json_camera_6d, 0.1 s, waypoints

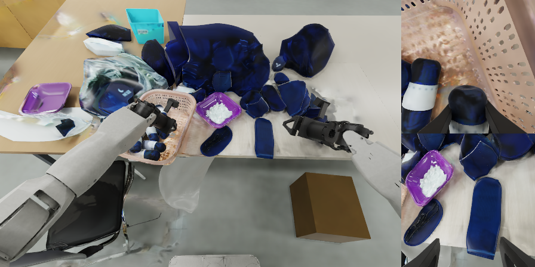R 337 -29 728, -34 -20 92, 90 21 38, 61. L -125 -27 875, 36 23 91, 79 45 -42, 27. Base. Head 0 57. Camera 799, -1 -54 -84
{"right": {"position": [0.337, -0.029, 0.728], "rotation": [0.270, -0.957, -0.105, 0.902, 0.213, 0.375], "gripper": 0.061}, "left": {"position": [-0.125, -0.027, 0.875], "rotation": [0.506, -0.862, 0.015, 0.785, 0.453, -0.423], "gripper": 0.027}, "base": [0.000, 0.000, 0.000], "head": [0.000, 1.000]}

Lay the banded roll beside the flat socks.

{"right": {"position": [0.292, -0.038, 0.730], "rotation": [0.367, -0.928, -0.061, 0.775, 0.269, 0.571], "gripper": 0.060}, "left": {"position": [-0.118, -0.075, 0.825], "rotation": [0.339, -0.941, -0.020, 0.794, 0.298, -0.530], "gripper": 0.015}, "base": [0.000, 0.000, 0.000], "head": [0.000, 0.995]}
